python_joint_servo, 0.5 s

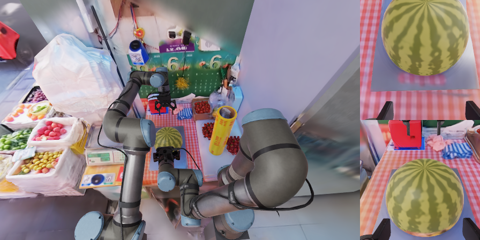R joints -4 -89 -148 -26 37 82, 371 -8 298, 82 0 -58, 0 -100 0, 88. L joints -102 -146 -38 -113 83 169, 661 -10 280, -47 0 -88, 0 100 0, 87. Camera -104 -66 1166, 62 -3 -78, -8 -100 -2
right.servo_j([-0.071, -1.548, -2.588, -0.451, 0.642, 1.423])
right.gripper.move(0.088)
left.servo_j([-1.788, -2.544, -0.660, -1.964, 1.456, 2.948])
left.gripper.move(0.087)

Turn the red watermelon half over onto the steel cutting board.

finish()
